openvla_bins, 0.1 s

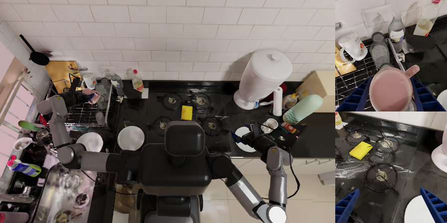R 437 111 1127, -35 -39 86, 91 -35 21, 102. L -497 -114 1154, 27 -30 92, 94 30 -17, 63. Camera 1271, 2 -48 -88

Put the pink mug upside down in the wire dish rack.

128 128 128 128 128 128 255 126 130 130 127 127 127 110
